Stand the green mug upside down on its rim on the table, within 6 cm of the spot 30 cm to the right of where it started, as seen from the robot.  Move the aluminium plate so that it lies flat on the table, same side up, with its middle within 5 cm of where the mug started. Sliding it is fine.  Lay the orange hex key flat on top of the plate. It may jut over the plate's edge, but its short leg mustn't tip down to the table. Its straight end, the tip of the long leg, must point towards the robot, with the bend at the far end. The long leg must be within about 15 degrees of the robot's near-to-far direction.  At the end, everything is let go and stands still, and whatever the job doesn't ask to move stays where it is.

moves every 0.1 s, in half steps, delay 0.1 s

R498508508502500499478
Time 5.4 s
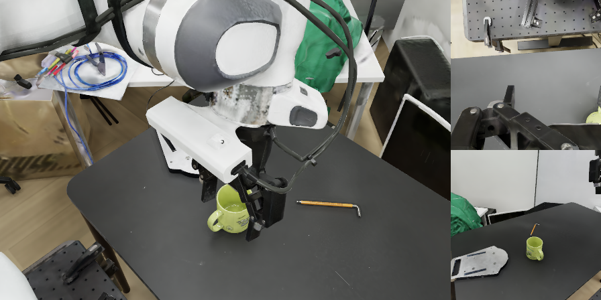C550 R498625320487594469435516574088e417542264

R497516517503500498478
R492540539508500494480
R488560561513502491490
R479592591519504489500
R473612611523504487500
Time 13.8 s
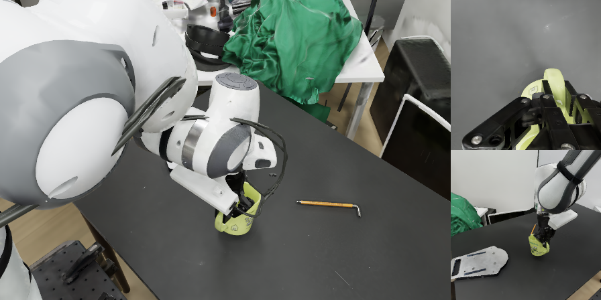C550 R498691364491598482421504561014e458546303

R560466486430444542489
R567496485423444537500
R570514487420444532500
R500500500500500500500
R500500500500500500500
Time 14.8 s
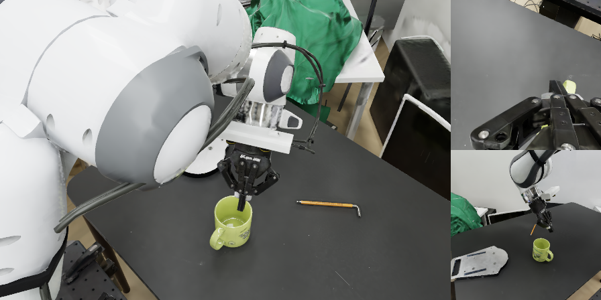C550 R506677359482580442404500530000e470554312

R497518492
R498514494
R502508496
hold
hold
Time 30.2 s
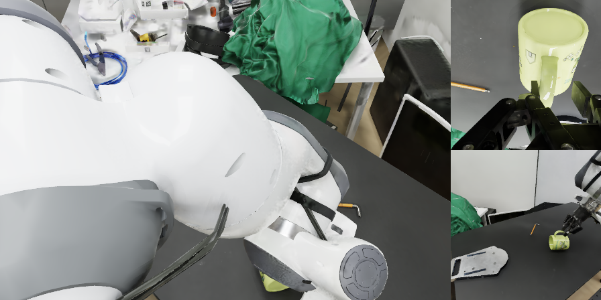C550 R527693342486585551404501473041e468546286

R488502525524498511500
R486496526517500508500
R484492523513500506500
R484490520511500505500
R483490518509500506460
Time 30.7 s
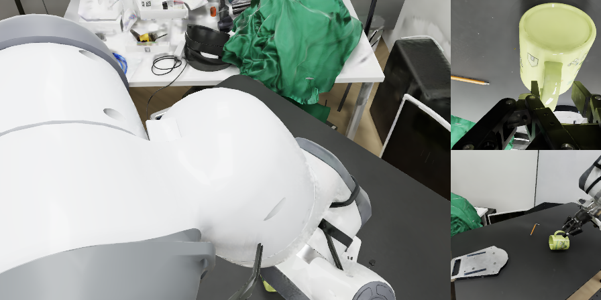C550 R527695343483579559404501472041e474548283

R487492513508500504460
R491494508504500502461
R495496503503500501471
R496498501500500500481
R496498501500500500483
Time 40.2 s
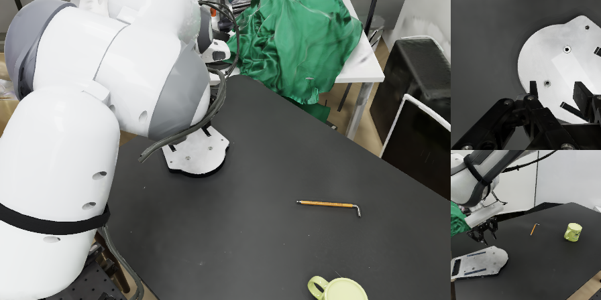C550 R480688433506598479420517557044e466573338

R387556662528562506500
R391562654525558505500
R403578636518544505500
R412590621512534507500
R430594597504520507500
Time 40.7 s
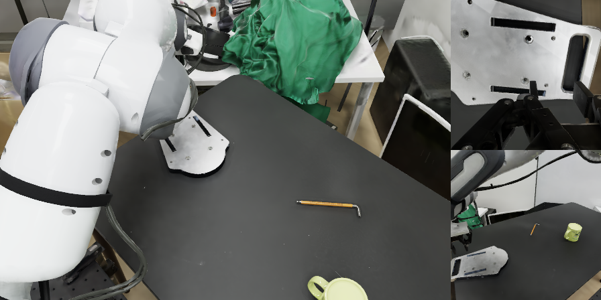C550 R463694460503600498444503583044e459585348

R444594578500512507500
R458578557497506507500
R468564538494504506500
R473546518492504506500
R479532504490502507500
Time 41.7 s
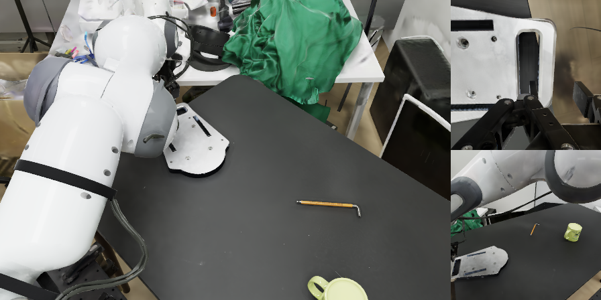C550 R456706474501600502451499587044e453605357

R487514494495498503500
R496506498
R504500499
R507496500
R506494498
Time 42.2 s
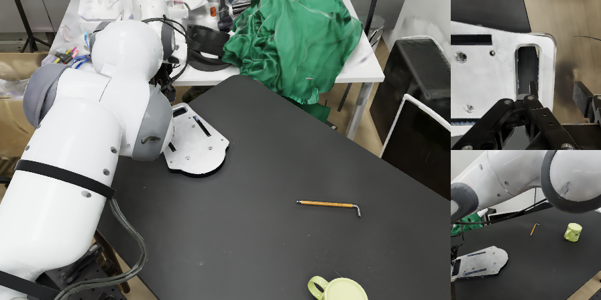C550 R453709474500600499450501587044e451608358

R502496499
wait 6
R499500496
R498500497
R498500497
R498500497
hold
hold
R497496499
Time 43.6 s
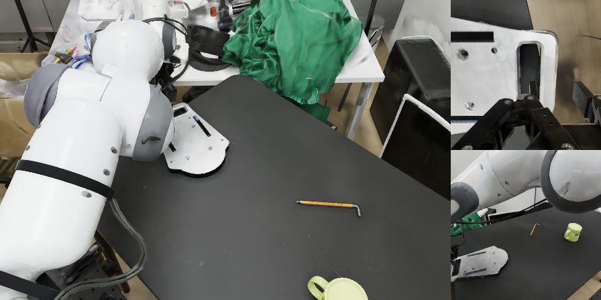C550 R454709473500600499450501587044e452608358

R498496501
R498496501
hold
hold
hold
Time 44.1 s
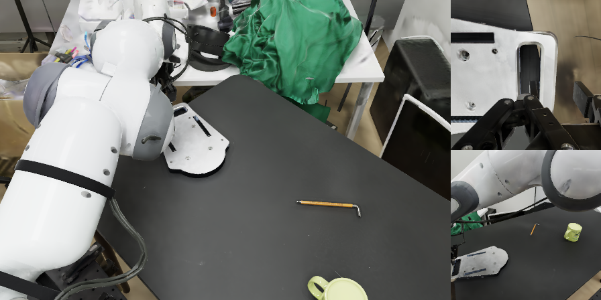C550 R454708473500600499450501587044e452607358

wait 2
R502506499
R502512496
R502522496500498500500
R502530496
R503534501
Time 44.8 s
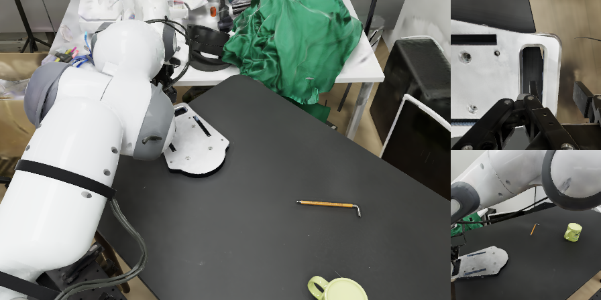C550 R454710472499600498450501586044e452607358

R501538504
R503544508
R504548509
R505544511
R507538514
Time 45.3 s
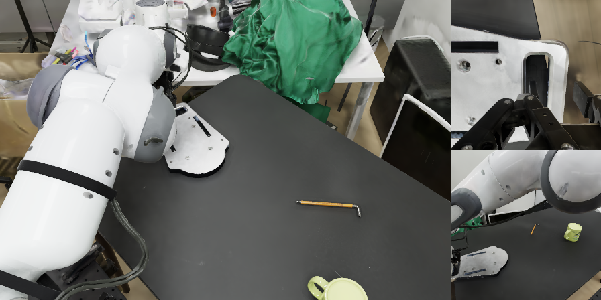C550 R453715471498600497449502586044e452608358

R510528515
R511520517
R512514518505500497500
R511512519504500495500
R511512517504500495500
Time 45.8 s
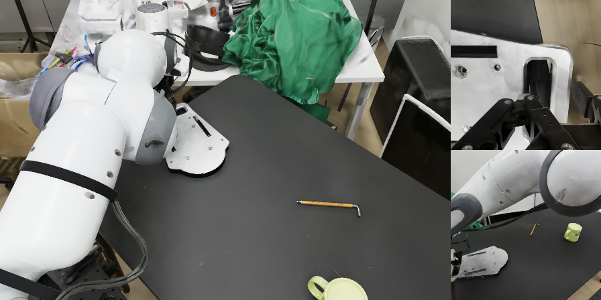C550 R453718470498600497449501586044e452610358

R508512516
R506508516
R503502512
R501498509
R503496505
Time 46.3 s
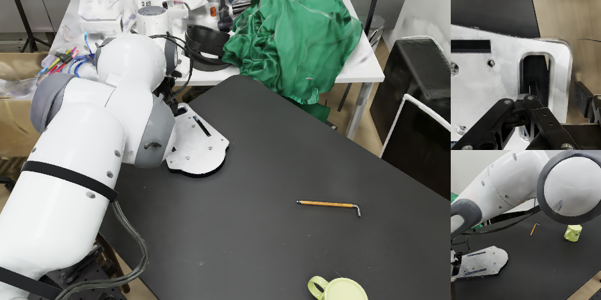C550 R454720472499600499450501586044e452613359

R503496501
R505498497
R504500495
R501500494
R501500494
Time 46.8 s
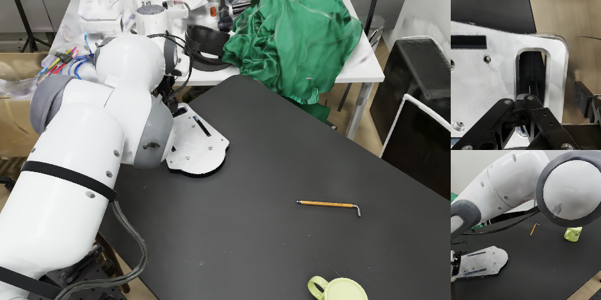C550 R454719473500600499449501586044e451613359

R498500494
R498500494
R498500494
R498500494
R498500494
R499500496
R499498496
R499498496
R499498496
R501498497
R501496497
R499496498
R499496498
R499496498
R499496498500500500460
R499496498500500500460
R499496498500500500460
R499496498500500500469
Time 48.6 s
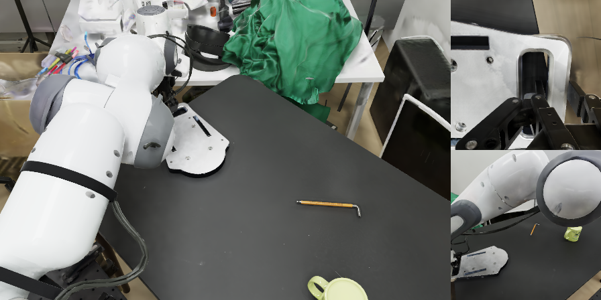C550 R454719472500600499449501586026e451613359

R499498498500500500478
R500498500500500500479
R500498500500500500479
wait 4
R500492500501500502490
R500484500504500502490
R500474500506500506490
R501462502509500506490
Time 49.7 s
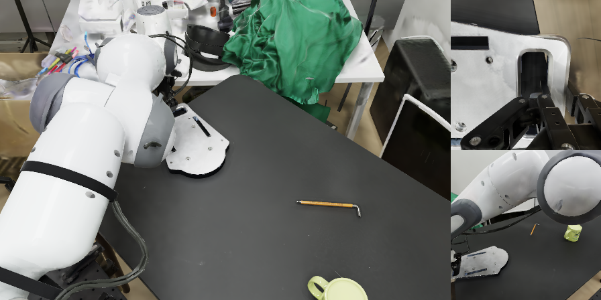C550 R454719472500600499449501586021e452612359

R508456502511502505490
R514454500511504505490
R525462491509506503490
R535468484507510503490
R543472478506512501490
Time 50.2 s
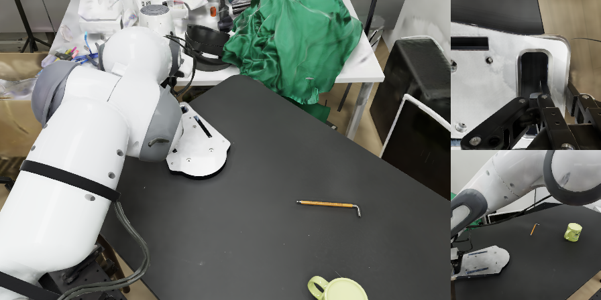C550 R455716470497600502450497587021e456605357

R546476475506512501490
R549476470506514501490
R553476465504514499490
R561478455504516499490
R565478447504516499490
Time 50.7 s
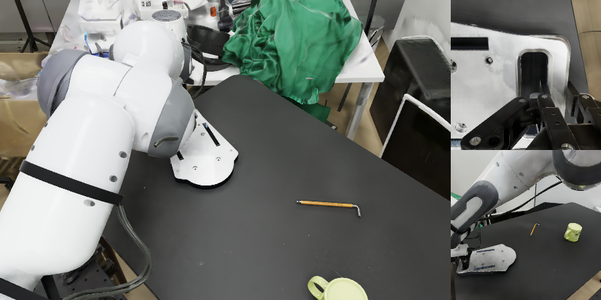C550 R463716463497600502456497590021e461598353

R570478436504518499490
R574476427504518499490
R571474419506516498490
R568472414506516498490
R560470410506514498490
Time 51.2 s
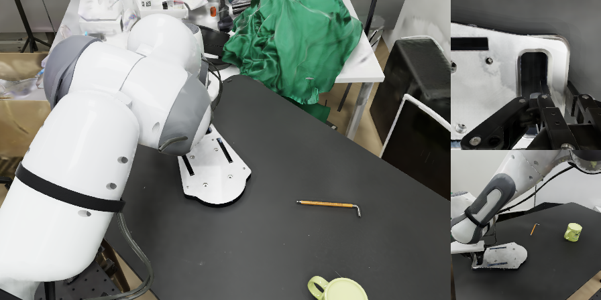C550 R474718450497600502463497593021e467589348

R554470409504512499490
R549468407504510499490
R547466409507508500490
R544466408507504500490
R542464407507502500490
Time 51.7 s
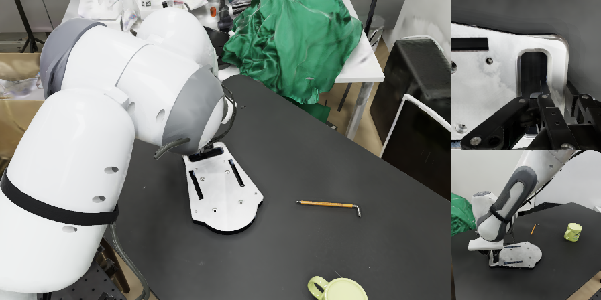C550 R483718432497600502468497595021e471579340

R540464409506498498490
R538464412508496497490
R532464426508496497490
R531466438508496497490
R528466462508496497490
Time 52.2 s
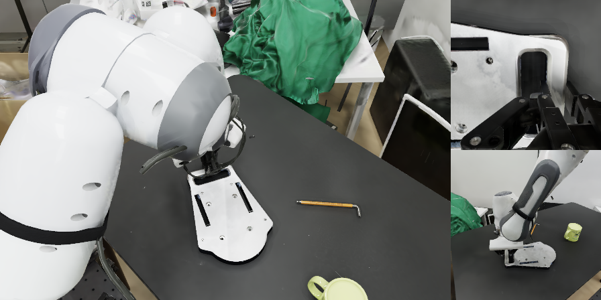C550 R487718412496600501467498594021e473570331

R527466482508496497490
R524466503509498496490
R524468518509498496490
R522472526509500496490
R523474528508500497490
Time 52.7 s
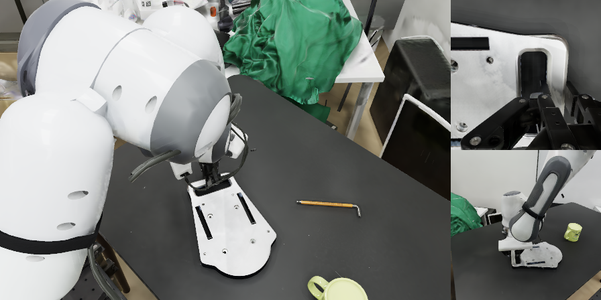C550 R487717405496600501465498594021e473566328

R524482529507500496490
R524488529504500495490
R524496529501500494490
R524504529498500494490
R525506531498500494490
R528506532498502494490
R529504533498502494490
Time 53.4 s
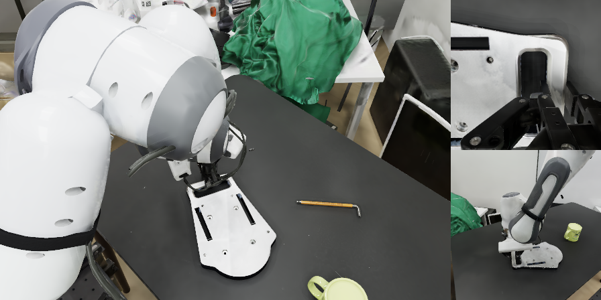C550 R487718404497600499464500593021e472567329

R529504533501502494490
R529504533
R528504534
R529504533
R529504533
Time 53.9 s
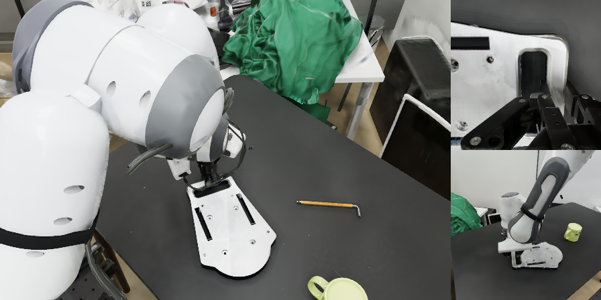C550 R487718404498600498464501593021e471567329

R527504533
R527504533
R525504531
R523504531
R516504528
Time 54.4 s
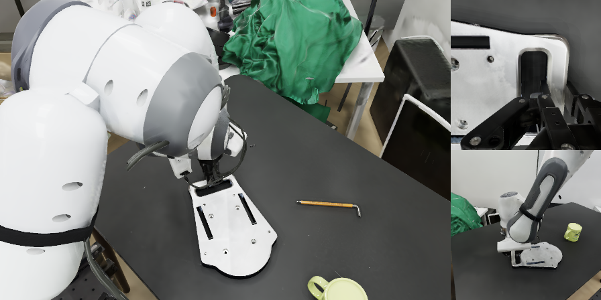C550 R488718405499600498465502594021e471567330

R509504521
R502504518
R499504513
R498504511e503506505
R498504511
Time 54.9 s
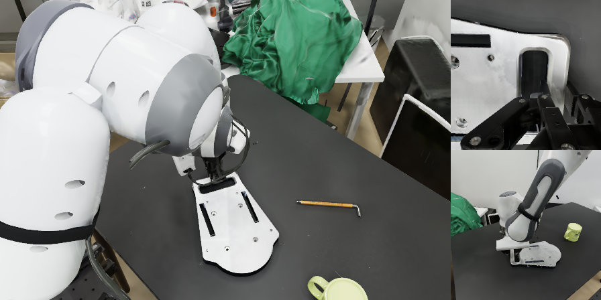C550 R491718407500600498466502594021e471568331

R498504511
R497504509
R497504509
R497504509501498502516
R497504509501498502516
R496504508501498502516
R492504503501498502509
R491504494
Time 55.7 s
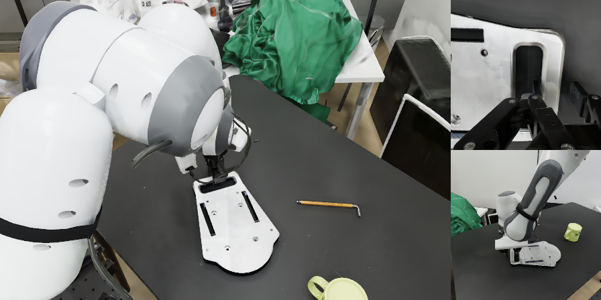C550 R491719409500600499465501594036e471569332

R492500491
R493496493
R496494493
R496494493
R496494493
R496494493
R495480496
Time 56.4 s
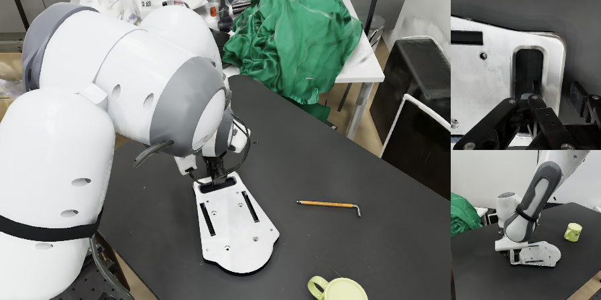C550 R491720409500600499464501593037e472569332

R498466497
R501442497
R506422494
R538424484498508501495
R568432476496512501495
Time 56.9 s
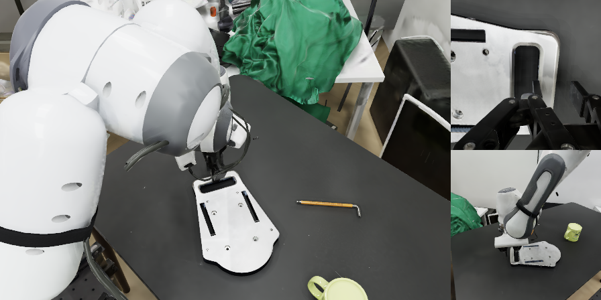C550 R491713410500600501465499594036e471566329

R610454463496520501500
R637474457496524501500
R657488458495526503500
R666496461495526503500
R666500469495526503500
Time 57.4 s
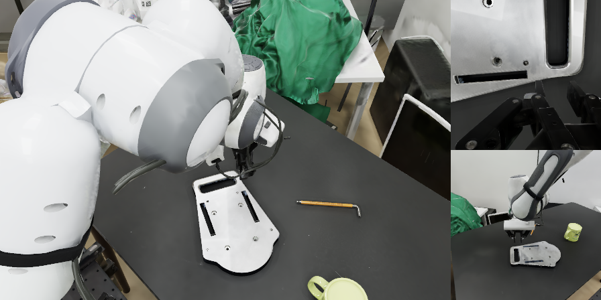C550 R512705403501600501477499597031e474563322

R664506475495526503500
R663510478495528503500
R664512480496528505500
R659518483496526505500
R653524485498524504500
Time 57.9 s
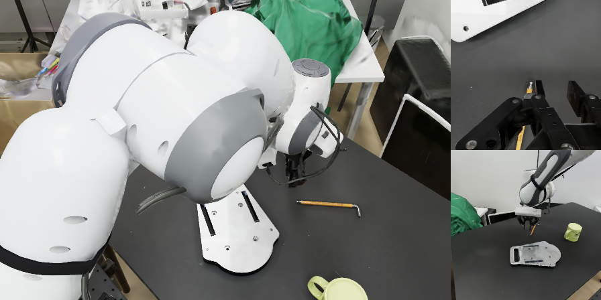C550 R542703396501600500494500600031e483568319

R634540488498520504500
R615552493496516505500
R592556497496510505500
R575556501496508505500
R554544502498506504500
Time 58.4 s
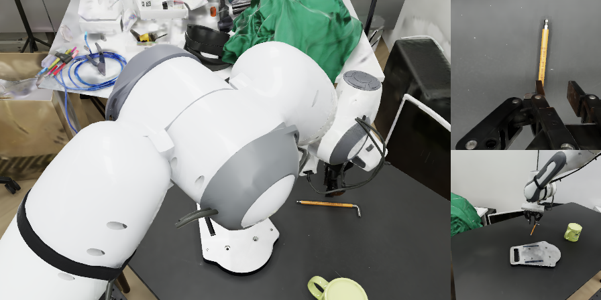C550 R564708392501600500505500600031e492577319

R540534502498504504500
R527522504
R518514502
R513510501
R510508501496502505500
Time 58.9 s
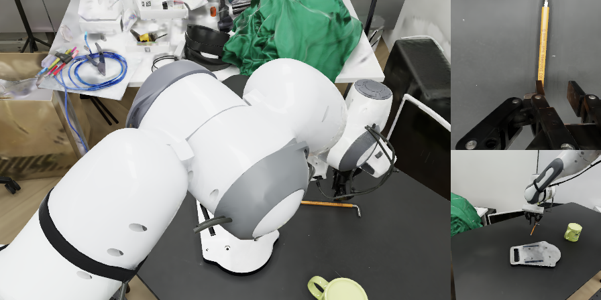C550 R569712392501600501506499600031e495583320

R507508500496502505500
R507510500
R507510500
R506508501
R504506502
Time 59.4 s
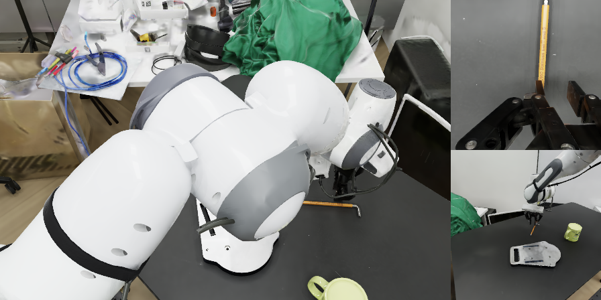C550 R569712392499600500507500600031e496585321

R503502501
hold
hold
R497496499
R496496498
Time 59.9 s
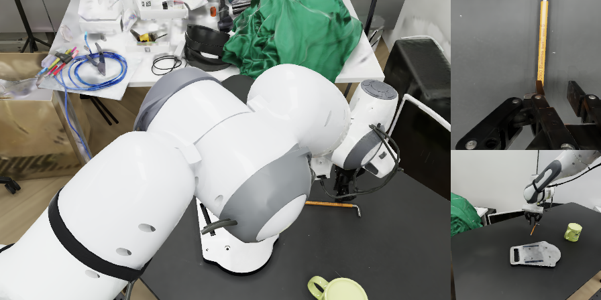C550 R570713392499600500507501600031e497586321

R498496497
R498496497
R498496497
R498496497
R498496497
R498496497
R498496497
R496496498
R496498498
R496500498
